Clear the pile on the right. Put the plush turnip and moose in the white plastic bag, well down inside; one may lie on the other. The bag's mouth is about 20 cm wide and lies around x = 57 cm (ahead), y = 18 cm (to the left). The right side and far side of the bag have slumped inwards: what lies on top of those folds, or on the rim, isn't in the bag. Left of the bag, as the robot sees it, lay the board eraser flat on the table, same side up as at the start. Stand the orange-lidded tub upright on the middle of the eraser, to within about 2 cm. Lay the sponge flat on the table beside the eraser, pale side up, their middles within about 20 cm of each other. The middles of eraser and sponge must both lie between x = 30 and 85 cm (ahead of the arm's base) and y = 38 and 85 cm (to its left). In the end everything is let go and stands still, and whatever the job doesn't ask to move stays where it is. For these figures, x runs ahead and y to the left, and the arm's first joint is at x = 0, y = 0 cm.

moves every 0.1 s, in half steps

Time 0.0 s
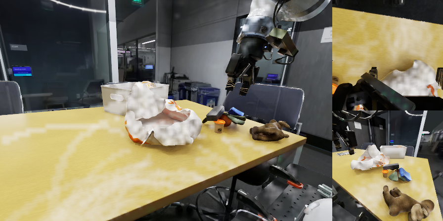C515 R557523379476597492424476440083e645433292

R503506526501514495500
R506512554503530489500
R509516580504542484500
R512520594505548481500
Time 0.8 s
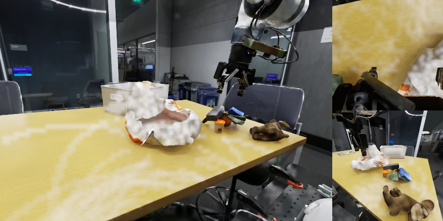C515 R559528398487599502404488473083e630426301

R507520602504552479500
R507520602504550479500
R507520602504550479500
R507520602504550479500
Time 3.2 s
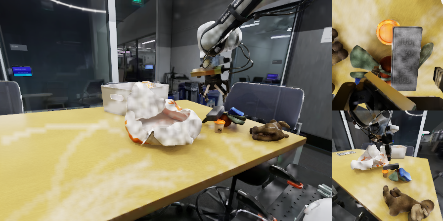C515 R564544443524597503421517558077e603427349

R504500511
R504498511
R503498510
R503498510
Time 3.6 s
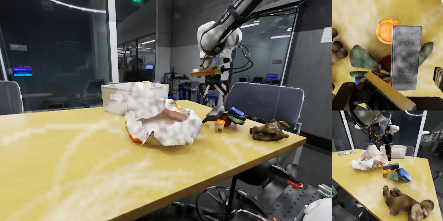C515 R564544444524597504421517559077e603427349

R502500508
R500500504
hold
hold
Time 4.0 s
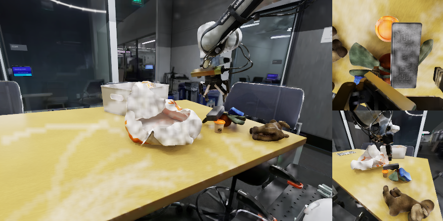C515 R564544445524597504421517559077e603427350

hold
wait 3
R501520502
R501540502501502497500
R504558502
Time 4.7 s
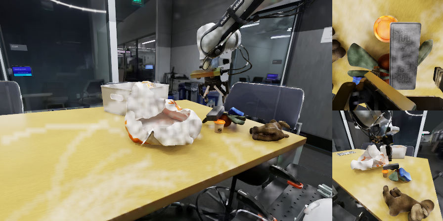C515 R564546445525597505421517559077e602427351

R506570499
R511572499
R517570497
R517546497
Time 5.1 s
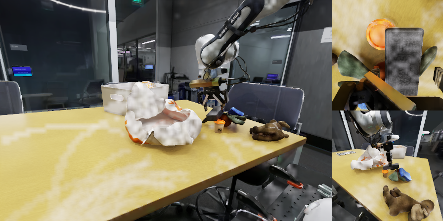C515 R564557446525597504422518560077e601430356

R514526497
R511508496500500500460
R509500495502500499460
R509498495502500499460
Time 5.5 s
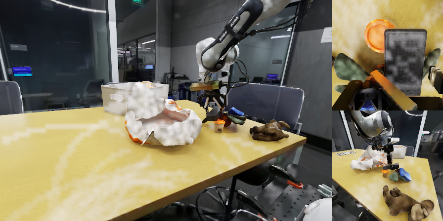C515 R565559446525597504422518560061e601431358

R509498495502500499460
R508498493500500500460
R505498493500500500460
R505498493500498500460
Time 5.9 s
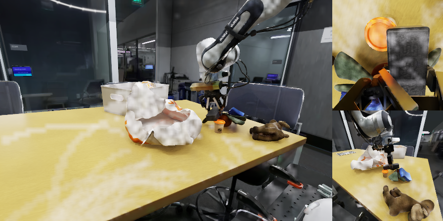C515 R566559446525597504422518560049e601431358

R504498491500498500460
R502496492
R501498495
hold
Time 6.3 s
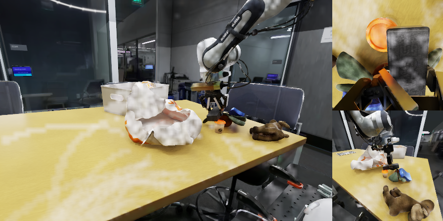C515 R566559445525597505422518560049e601430357

hold
R497476502
R494454501
R496408500
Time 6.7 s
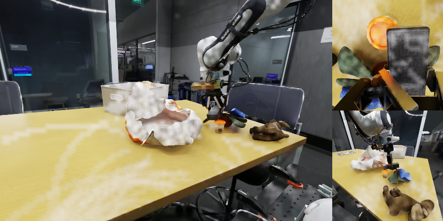C515 R566556446525597506421517559049e601429355

R496368498
R497388495
R494424494
R493466492
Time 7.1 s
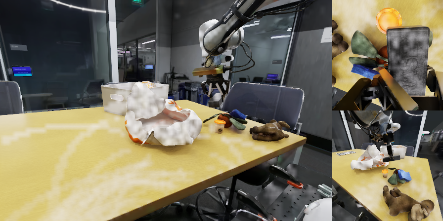C515 R566541446525596508421516559049e603426348

R494494494493502499490
R494504494493502499490
R494504497494502501490
R493504499494502501490
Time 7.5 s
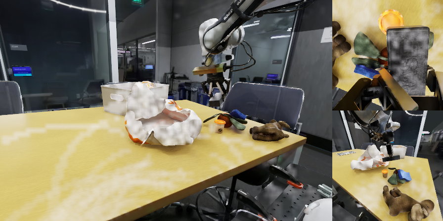C515 R567541445525596506422517560049e604426347

R492502502
R494500506
R494500506
R496500505
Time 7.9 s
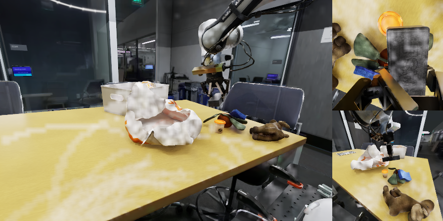C515 R566541445525597504422518560049e603426348

hold
hold
hold
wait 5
R484494479
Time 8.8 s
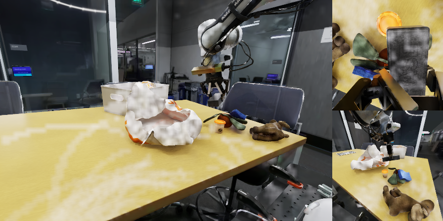C515 R565541445525597504422518559049e603426349

R463490459499500503490
R446484441
R440478431502500503490
R441476425
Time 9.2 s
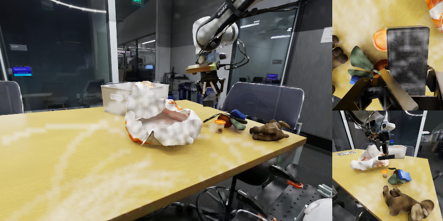C515 R556540439523597503420517558049e602426347

R446476422502504503490
R450478420502504503490
R454480423503504505490
R454482423505504504490
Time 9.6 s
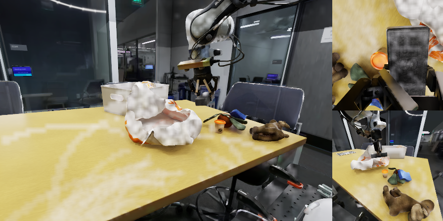C515 R546537429521598502419516557049e601425342

R454484423504506502490
R454484423504506502490
R452486424504506502490
R453488426504504502490
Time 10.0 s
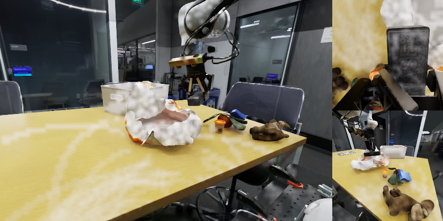C515 R536536418520598502419515557049e601424338

R452490428503504505490
R452490428503504505490
R452490428503506505490
R452492428502506503490
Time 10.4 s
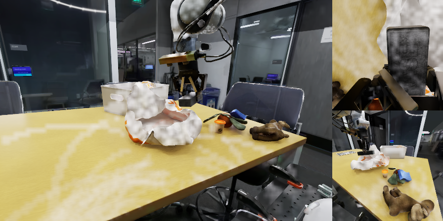C515 R526535407517599502419513557049e600424335

R452492428504506502490
R451494431504506502490
R450494432503506505490
R448496433503506505490
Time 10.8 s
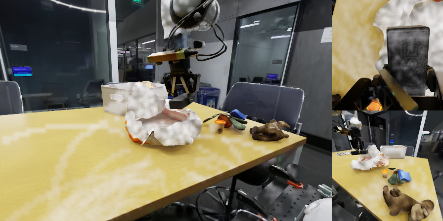C515 R517535396516599501419512557049e599423333

R447496436503506505490
R444498438503504505490
R440502440503504505490
R437508442503506505490
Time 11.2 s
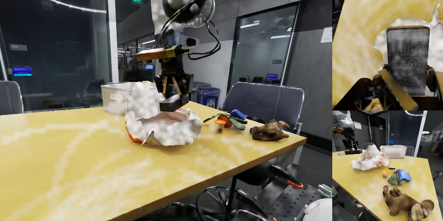C515 R510534386514599502418511557049e598424332

R434516441501506506490
R431524443499506507490
R427530445500506509490
R426536448500506509490
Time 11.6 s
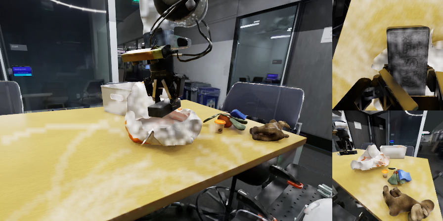C515 R501536375513599501418510557049e595424333

R426540448500506509490
R427544449502504508490
R427548452502504508490
R429552456504504507490
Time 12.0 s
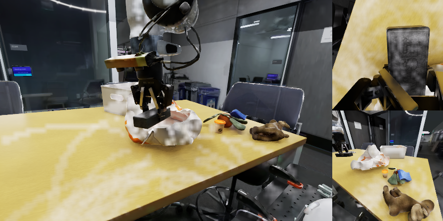C515 R492542365510599500418508557049e590426336

R430554457504504507490
R431558459504504507490
R431560459504504507490
R432562461504504507490
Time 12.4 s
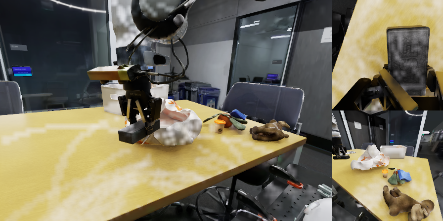C515 R484549357508600499418507557049e584429339

R431564459505504509490
R431564459505504509490
R430564457505502509490
R435566463504502507490
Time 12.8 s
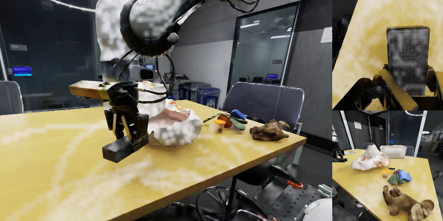C515 R476558349506600499418506557049e577434342

R442564471504502507490
R452556484504504507490
R463554496504504507490
R472550504506504506490
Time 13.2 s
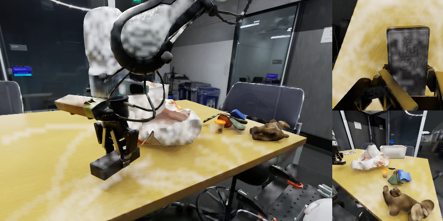C515 R471565344505600498418505557049e570438345

R479544507506504506490
R482540508506502506490
R483532507506502506490
R484528509507502505490
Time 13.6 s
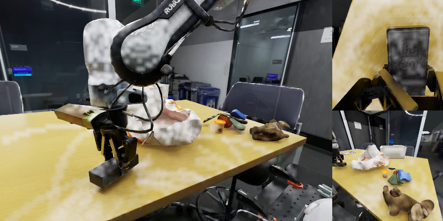C515 R471570344505600498418505557049e568440346

R484526509507502505490
R486528508507502505490
R486528508505504504490
R487522510505504504490
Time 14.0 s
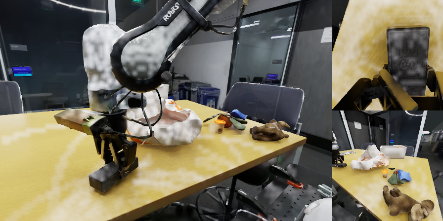C515 R471572344505600498418506557049e567441346

R487516510506502506490
R487512510506502506527
R487508510507502505527
R489508509507502505527
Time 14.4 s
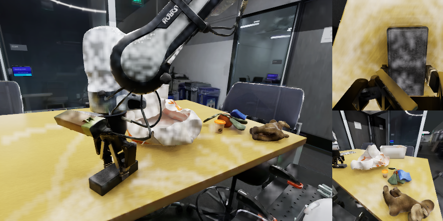C515 R470573344505600498418505558060e566442346

R489508509507502505521
R491508505505502504512
R495508503
R499504503
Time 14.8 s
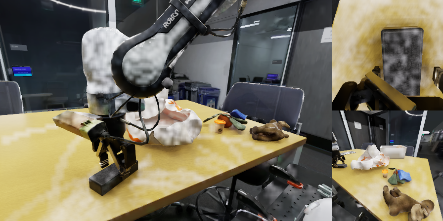C515 R469574345503600500419502558076e566442346

hold
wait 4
R510464506
R516428512
R536414528
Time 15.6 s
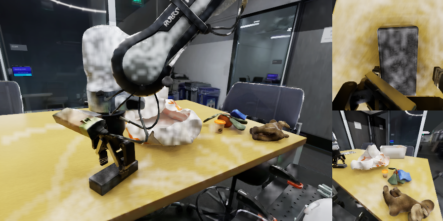C515 R468571346501600501419500559076e567441345

R560410540
R580420547
R591430547497498495500
R595436545495498496500
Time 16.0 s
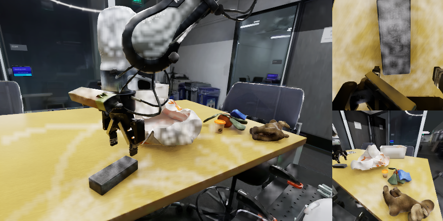C515 R474561355501600502420499560076e575434343

R594438541495498496500
R594440541495498496500
R593440539495498496500
R594444541
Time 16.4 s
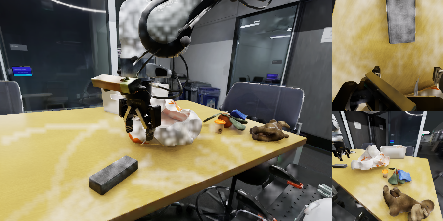C515 R484554363501600502420500561076e584429340

R595448542
R596454544
R596458547
R596462547496498498500
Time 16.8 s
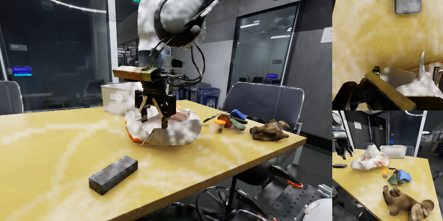C515 R494548372501600502421500561076e592426335

R595464545
R595470545
R595474545
R595480545
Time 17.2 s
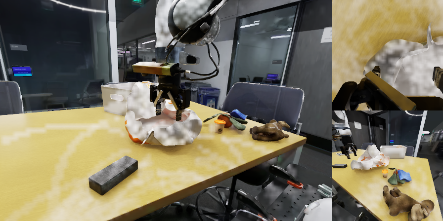C515 R506545382501600502421500561076e598423332

R592484544495498499500
R592486544
R589488543
R588490544
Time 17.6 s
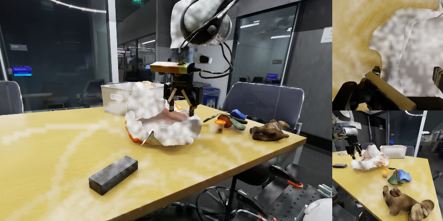C515 R518545392502600502421500562076e602422330

R585490544494498501500
R585492544
R583492545
R580494544
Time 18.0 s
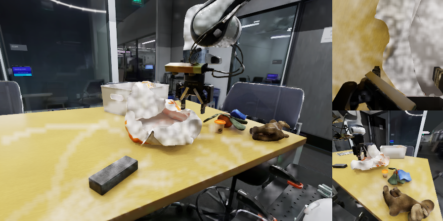C515 R529545401503600501422501562076e605422330

R579494545498498504500
R577496546
R577496546
R576498549
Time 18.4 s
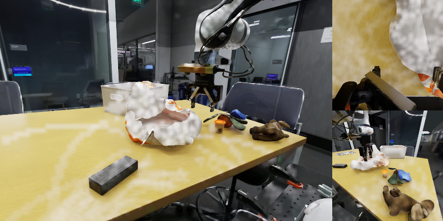C515 R540545410502600501423501563076e607422330

R577500550
R575502551498496504500
R576504553
R575506554
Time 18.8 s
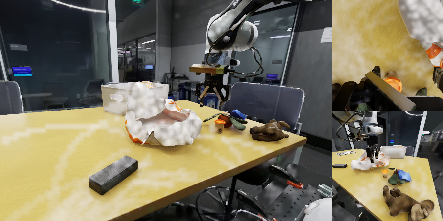C515 R552545418501600501423500564076e609422331

R573508555
R550508538
R544510537498496501500
R537510536
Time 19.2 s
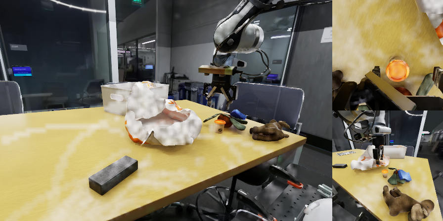C515 R560546424500600501423500564076e610422333

R538508538
R530506533
R522514527
R514520520
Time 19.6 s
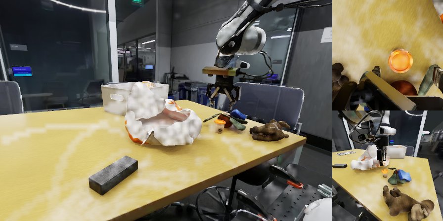C515 R565547428500600501424500565076e610422335

R509526516
R508526514
R510524513
R510522513
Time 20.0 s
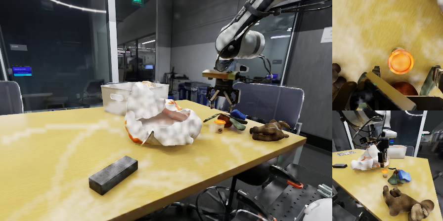C515 R565551429500600501424500564076e609423337

R511520512
R510518510
R509512508
R508508507
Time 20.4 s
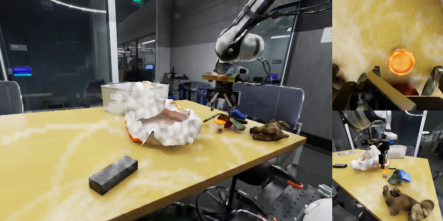C515 R566553430500600500424500565076e608423339

R508504507
R508502507
R506502506
R503502505
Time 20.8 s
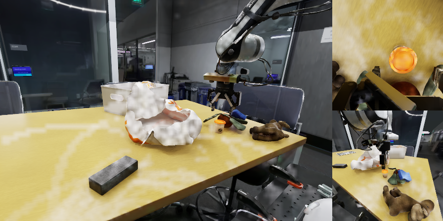C515 R567553430500600500422500563076e608423339

R498502504
R495500503
R496500500
hold
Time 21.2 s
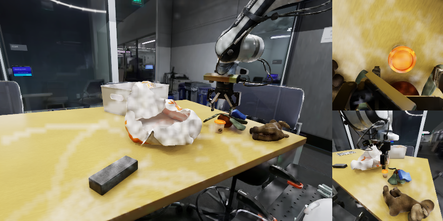C515 R567553431500600500422500562076e608423340

hold
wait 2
R501520497
R500542496
R500562496
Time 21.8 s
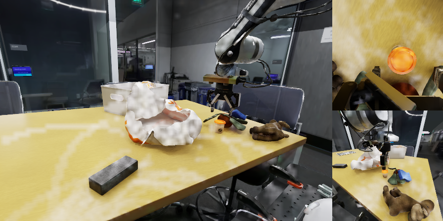C515 R566556431500600500422500562076e607424342

R500576496
R501580495
R501578495
R502554496
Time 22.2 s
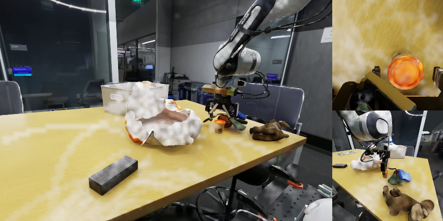C515 R566567431500600499422501562076e604426348

R502530496
R503510498502502499460
R503498498503502501460
R503496498503502501460
